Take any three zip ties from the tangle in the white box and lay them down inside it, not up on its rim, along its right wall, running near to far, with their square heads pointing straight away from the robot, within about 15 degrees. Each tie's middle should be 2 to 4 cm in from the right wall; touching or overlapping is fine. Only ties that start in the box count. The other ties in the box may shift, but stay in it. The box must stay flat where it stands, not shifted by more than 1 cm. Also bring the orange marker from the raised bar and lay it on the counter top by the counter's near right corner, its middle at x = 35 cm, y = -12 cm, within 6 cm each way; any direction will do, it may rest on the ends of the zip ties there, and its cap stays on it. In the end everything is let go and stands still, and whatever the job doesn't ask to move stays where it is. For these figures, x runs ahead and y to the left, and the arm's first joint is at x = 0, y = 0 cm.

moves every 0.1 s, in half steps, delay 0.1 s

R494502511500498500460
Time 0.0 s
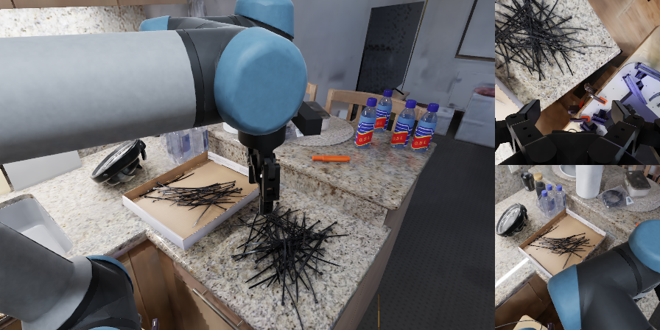C531 R504577353500600500518500402085

R490504520500494500460
R474510548500488500460
R461514569500482500460
R444522598500474500464
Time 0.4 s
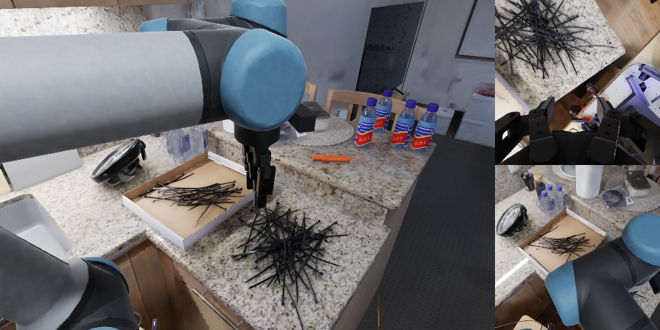C531 R502578358500600500523500403047

R438524613500470500473
R433526624499468502488
R431526626499468502500
R429528626500466500500
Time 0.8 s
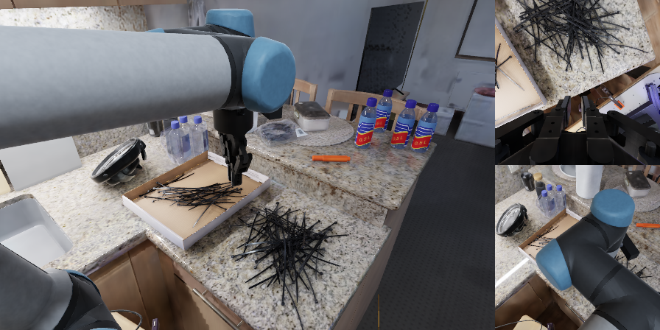C531 R491582379500600500540500408015

R429528626500466500500
R430528625500466500500
R430528625497468500500
R430528625498468499500
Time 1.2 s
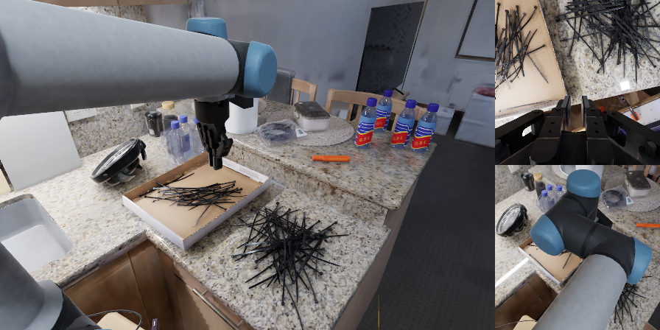C531 R478587402500600501559500419015

R430528625498468499500
R439524609500470500500
R448522593499474502500
R465516561499482502500
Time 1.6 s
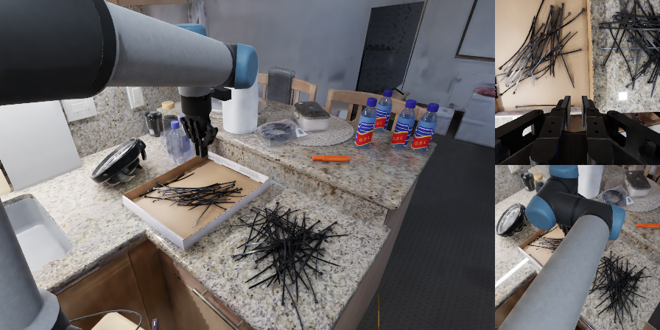C531 R467591423500600500573500432015

R476512542500488500500
R488508516
R494506508
R498504499
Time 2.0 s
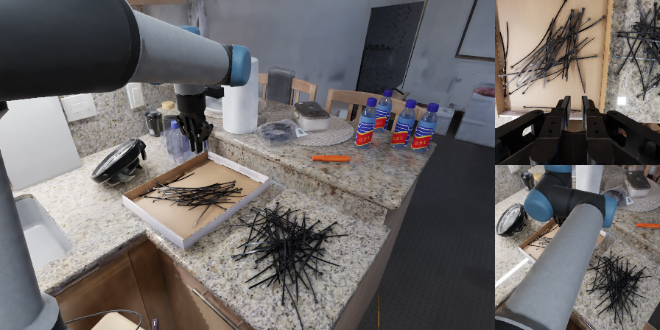C531 R463592430500600501578500437015

R498504499
R498504499
R498504499
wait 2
R504510498500492500500
R508518499500482500500
R521538498500458500500
R530554500497440500500
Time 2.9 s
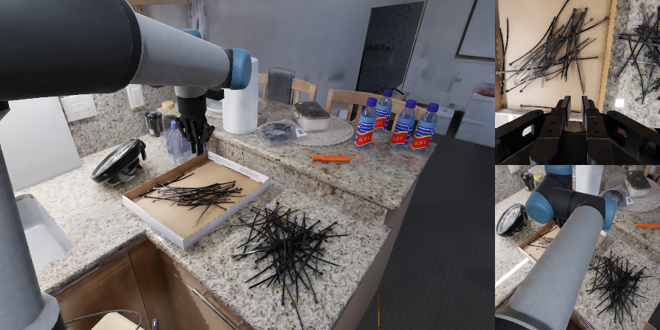C531 R464594430500600501582500443015

R543578499498414499500
R548590499500400500500
R554600498500388500500
R554600498499388502500
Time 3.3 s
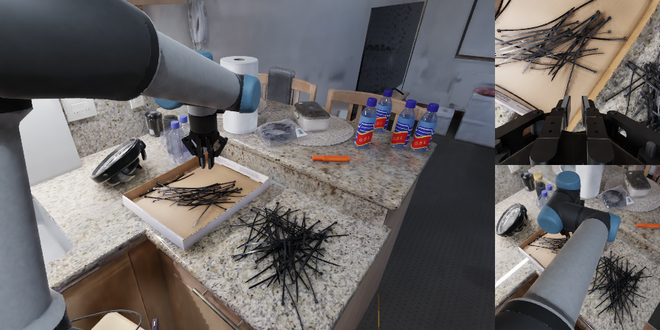C531 R471608431500600501600500494015

R556600499500390500500
R554600498500390500500
R548588499500404500500
R541576498500416500500
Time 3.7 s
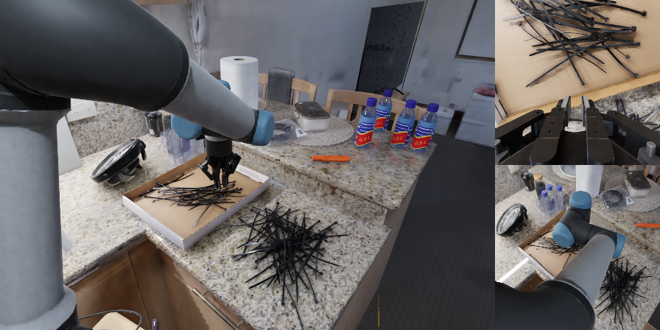C531 R481626431500600501580500559015

R530550497500446500500
R520536497500462500500
R508516499499486502500
R504508498499494502500
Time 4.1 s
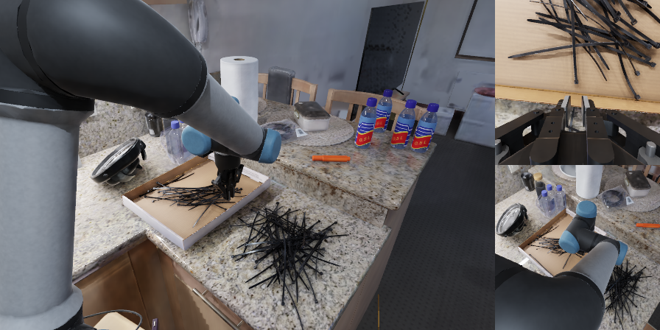C531 R485634431500600500555500583015

hold
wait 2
R498508503
R494514505500498500500
R484536511500496500500
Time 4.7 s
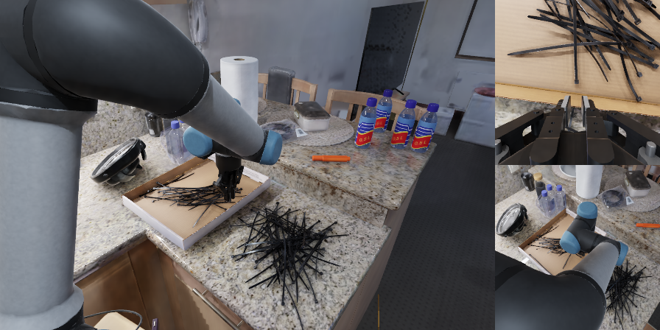C531 R485636431499600500554500584015

R478550513500494500500
R479560512
R485556506
R493544502
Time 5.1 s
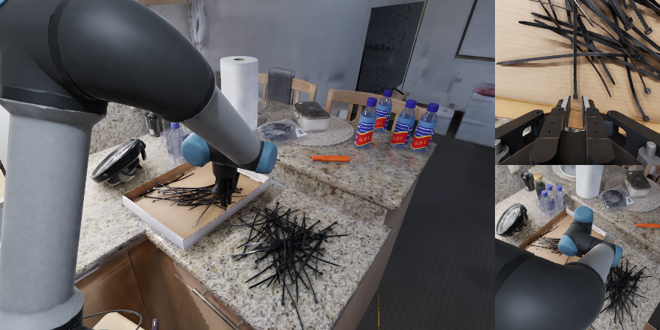C531 R482644433500600500552500585015

R496532499
R498516499
R498508499
hold
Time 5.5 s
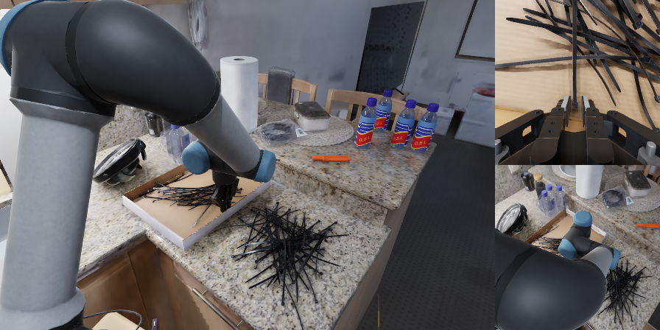C531 R482649433500600500552500585015

hold
R498500499500498500485
R498500499500498500485
R498500499500500500486
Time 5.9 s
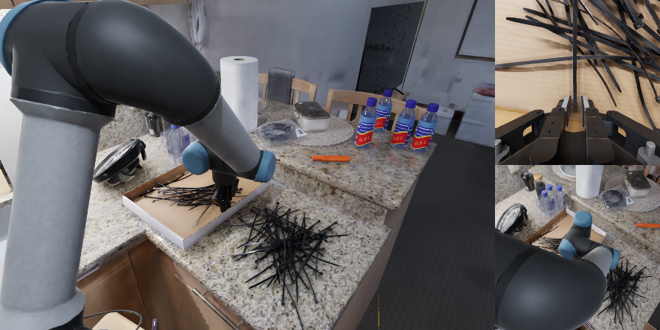C531 R482649433499600500552500586010

R500498500501500498494
R500486500496500495494
R500474500491500488494
R503446500481500476494
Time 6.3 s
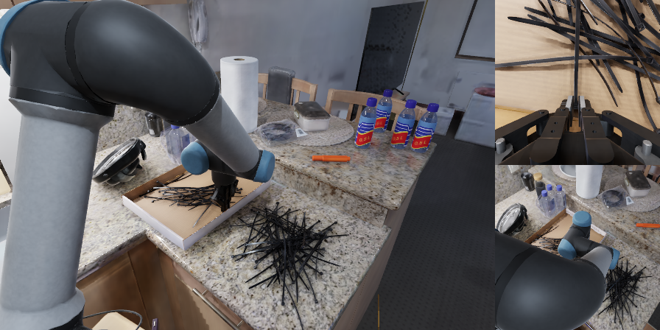C531 R482648433501600498552501586007

R506426499476500465494
R526424489478500469494
R544438478487500478494
R554460481502500501494
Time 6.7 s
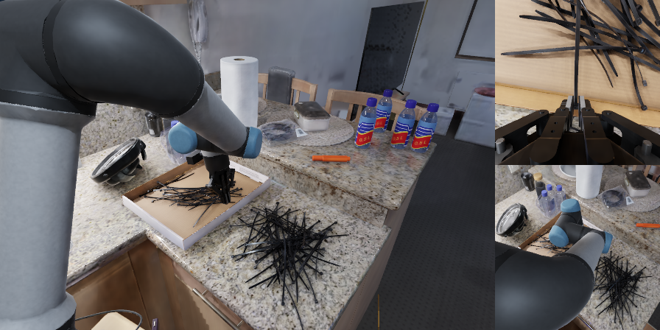C531 R484638431518597485552503585007

R552470491515500516494
R535484503521500526494
R521486508519500524494
R507492508512500514500
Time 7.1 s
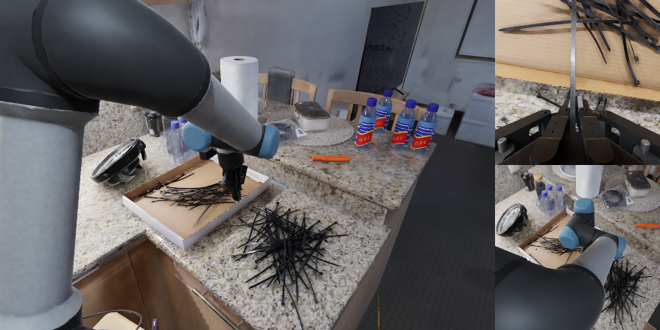C531 R492634429510599492552502586002

R505492504507500508500
R502494501
R502494501
R502494501
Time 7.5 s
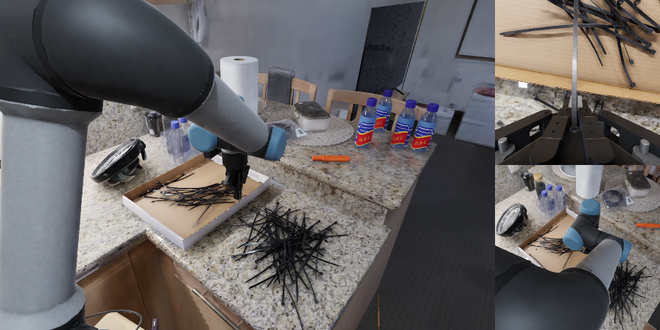C531 R492634430505600495551501586001

R502494501
R502494501
hold
hold
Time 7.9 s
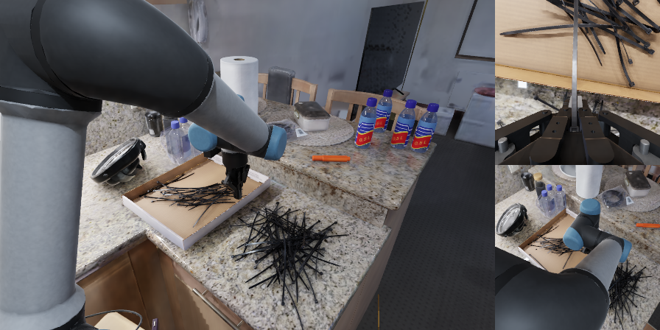C531 R492633430505600496551501586001

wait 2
R507512498502500501499
R513524492504498505499
R518542489507498508499
R517554488506498509499
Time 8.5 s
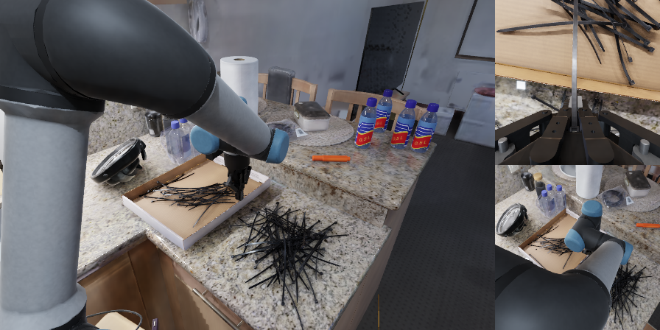C531 R494635430503600498551500586001

R510554490502498507499
R504548491
R499530494
R499518494
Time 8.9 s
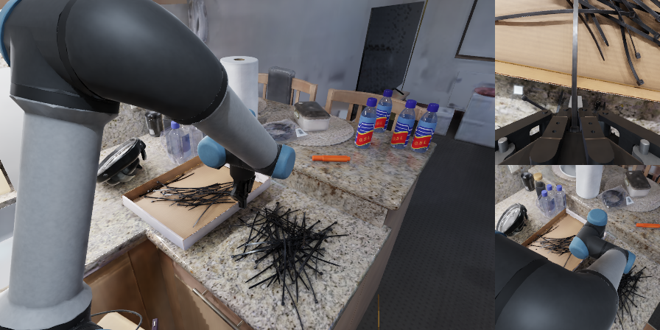C531 R496642429500600500550500587001

R498508496500500500514
R498508496500500500514
R497506498499500502513
R497506498
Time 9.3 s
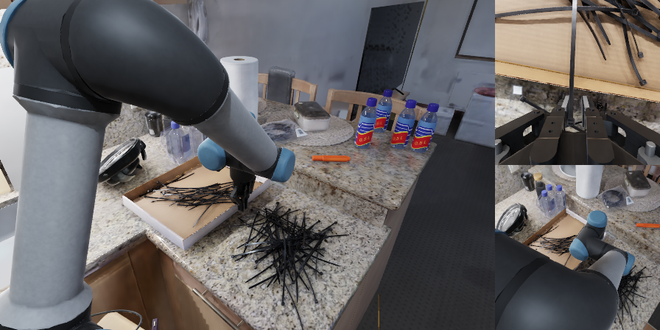C531 R496643428500600501550499587015

R498504499
hold
hold
hold
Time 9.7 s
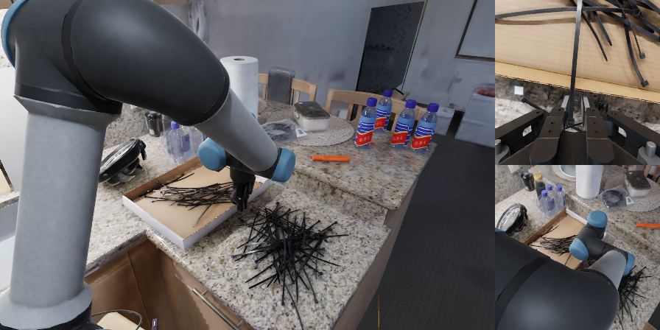C531 R496644428500600500550500587015

hold
R501508498500514500500
R501516498500526500500
R502522497500532500500
R502522497500528500500
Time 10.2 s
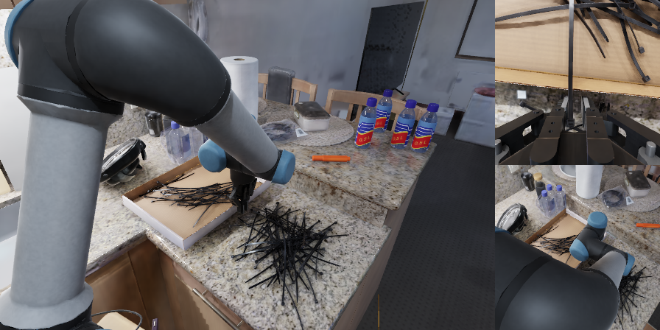C531 R496645428500600500558500581015

R501514496500516500500
R500508497500508500500
R496502495500498500500
R496500492500494500500
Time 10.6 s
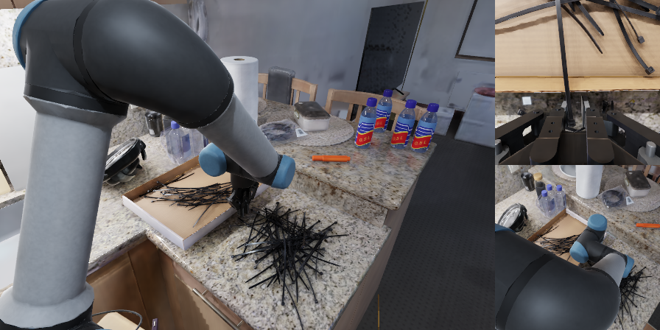C531 R496648427500600500566500576015

R498492493500490500500
R500484497500488500500
R503468500501486498500
R503458500501486498500
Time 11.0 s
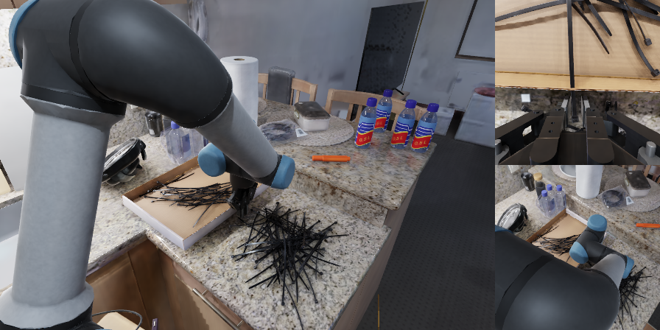C531 R495647426499600500561501579015

R503456502501488498500
R503464502500492500500
R504478505
R502486504
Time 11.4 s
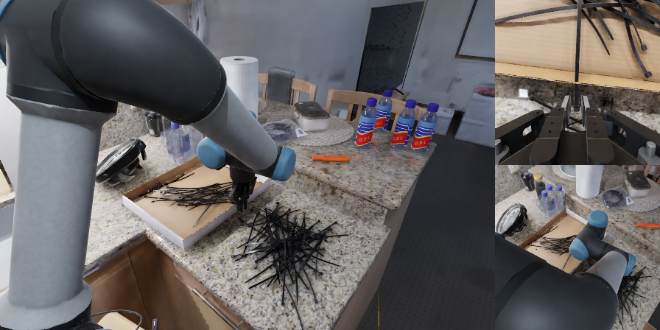C531 R496642426499600499555501583015

R502490504
R502492504
R502492504
R500492503
R499494502
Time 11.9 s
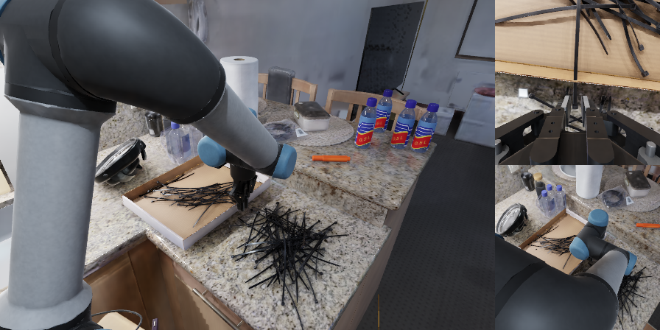C531 R496641426499600499555501583015

R500496500
R500500500
hold
R501506498501502498500
R504512495500504500500
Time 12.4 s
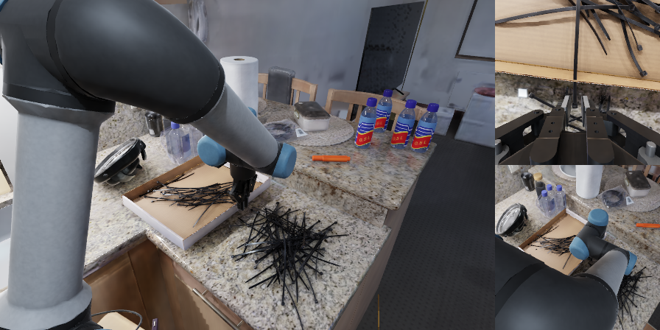C531 R496640426500600500555500583015

R504512495
R502508497
R501504498500500500485
R500504497500500500485
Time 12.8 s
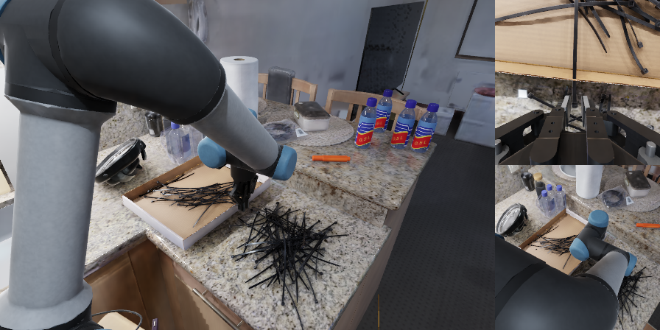C531 R496641426500600500556500583015

R500504497500500500486
R500504497500502500493
R500494500500502500493
R500486500500500500493
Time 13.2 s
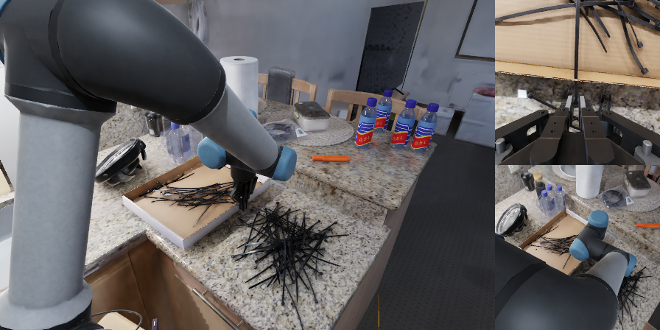C531 R496641426500600500557500582007

R500468500
R500454500
R502454501
R502464501
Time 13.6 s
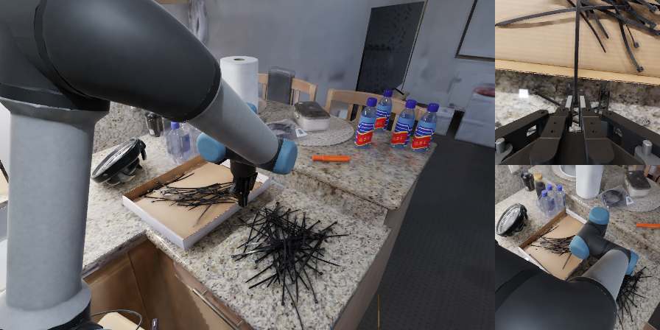C531 R496636426500600500557500582007

R502482501
R500488503
R502494504
R502494504
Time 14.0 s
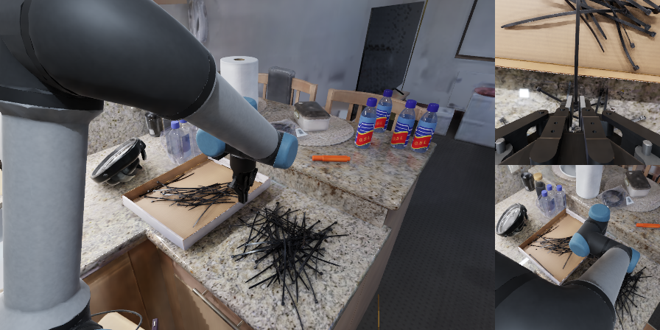C531 R496633426500600500557500582007

R502496501
R502496501
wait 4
R498500506500488503493
R496500512502478504493
R490502527499444504493
R487504538498420503493
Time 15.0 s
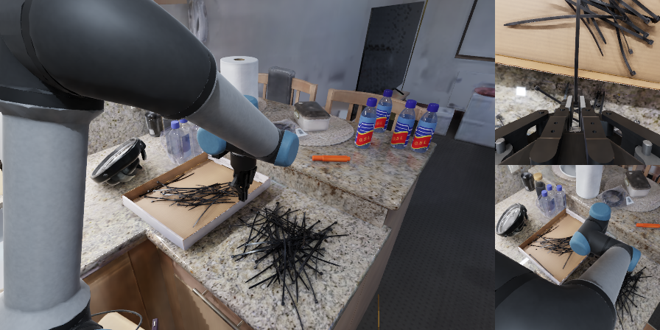C531 R496632427499600501548500588007

R481506553495388504493
R479508559492376504493
R476508562488366506493
R478510563484366505493
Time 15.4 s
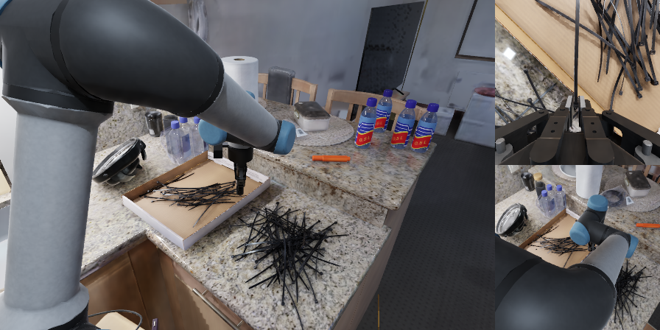C531 R493632437497600496482503598007

R478516556485376504493
R482526551487388500493
R488554526492428501493
R494580508494458501493
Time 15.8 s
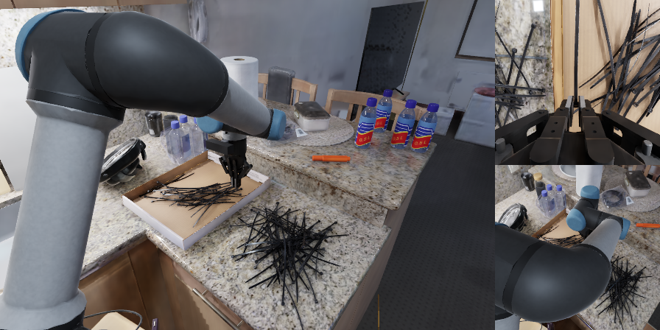C531 R490635446502599488420509559007

R498578493497488500493
R498560493
R498532493
R496522495
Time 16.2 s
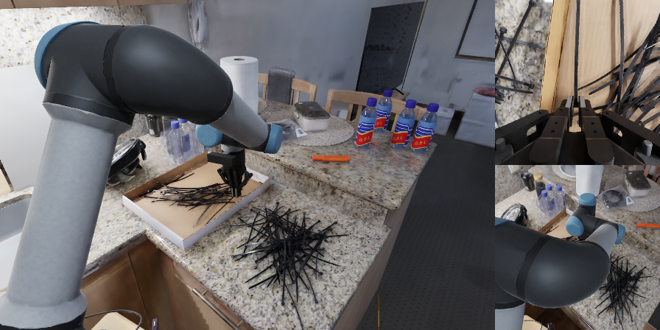C531 R490645447504599487414510550007

R498512496497500500514
R498512496497500500506
R498510496497500500506
R497510498
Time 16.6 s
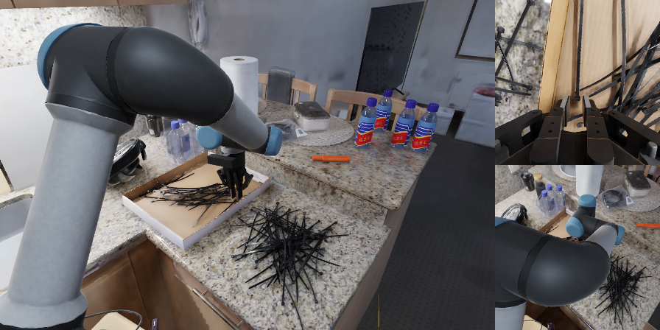C531 R490646447504599486414510550015

R497506498
R498504499
hold
hold
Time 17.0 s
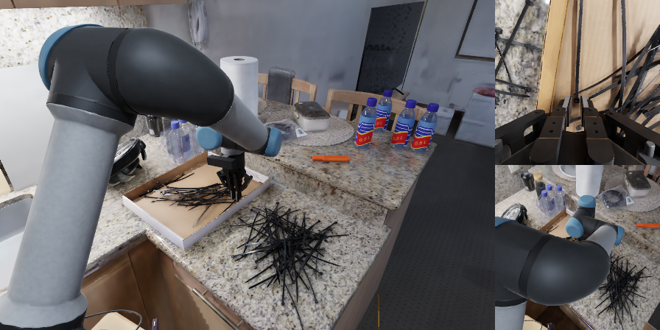C531 R489647446504599486414510550013

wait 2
R500488503503500500500
R499476504
R494446508504496498500
R487426510505490496500
R459432515506466499500
R434454515505444504500
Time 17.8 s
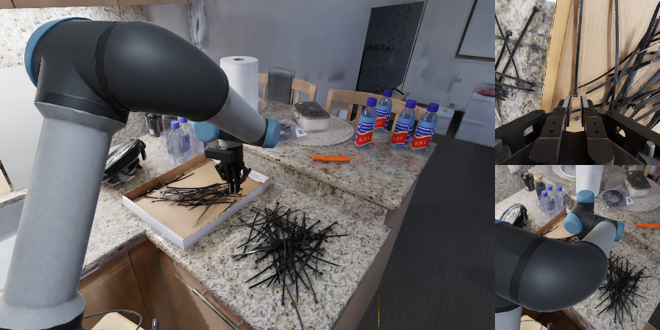C531 R487639447505599488412510546013

R401478516502416507500
R388488514504402508500
R376494513503392510500
R373494513504392511500
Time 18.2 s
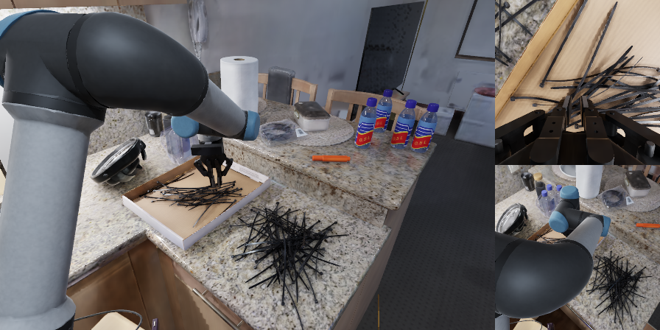C531 R470636450506599492400506496013

R373492513503392510500
R373494513501392508500
R374494511500392507500
R373494513500392507500
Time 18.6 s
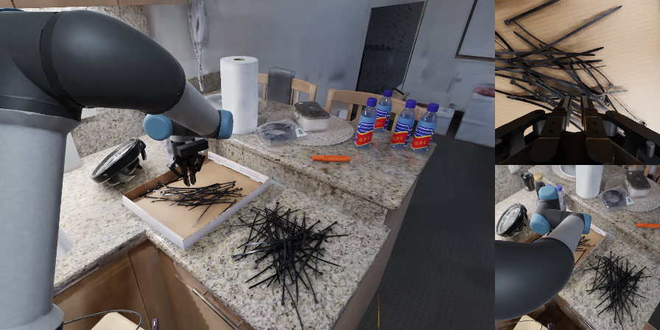C531 R448635452504600496425501434013

R373496513501392508500
R375498514502392507500
R389500512502406504500
R404498511502418504500
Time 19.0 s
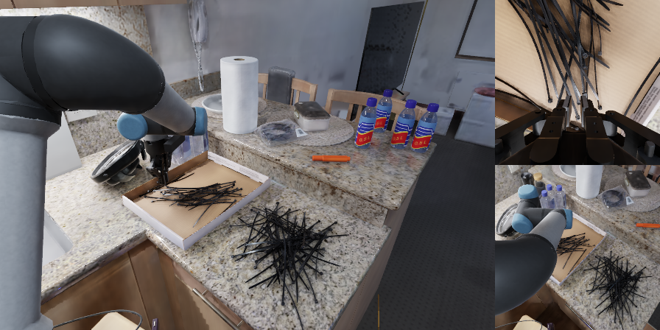C531 R425635454502600499482499402013

R434498508500444503500
R455498507500462503500
R480500503502484501500
R493500502502494501500
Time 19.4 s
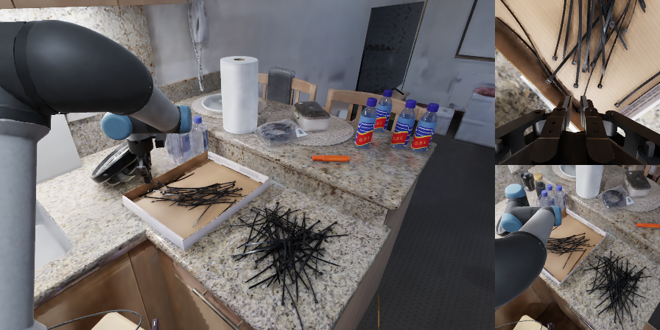C531 R414635455500600499517499401013

R499500502
R499496502
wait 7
R510506503500508500500
R520516503500514500500
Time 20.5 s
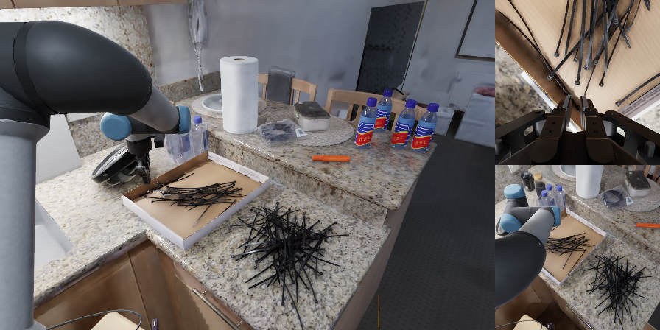C531 R413635455500600500518500402013

R528542503500522500500
R530564500500522500500
R520566497500516500500
R511552496498506499500
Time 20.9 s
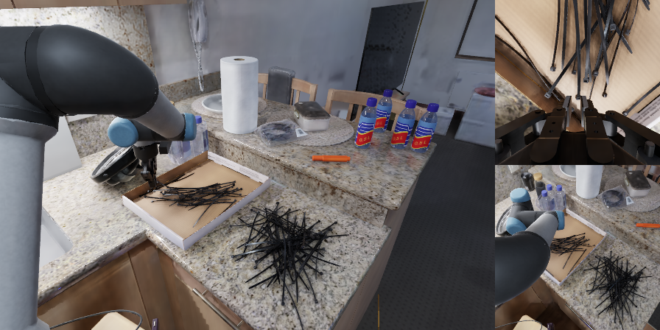C531 R418642456500600501506501400013

R501530496
R501520496
R500510497
R500510497
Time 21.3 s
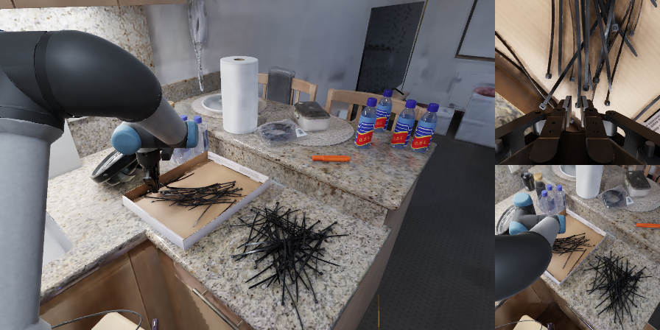C531 R419646456500600500504500400013

R498508496499500502487
R498508496499500502487
R500504497500500500488
hold
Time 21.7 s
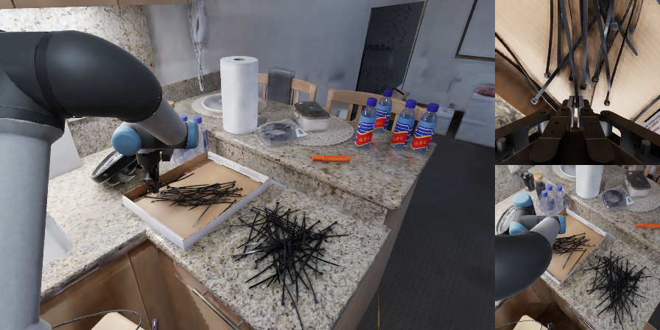C531 R418646456500600500504500400004

R501488498
R498474499
R498444499
R499420502
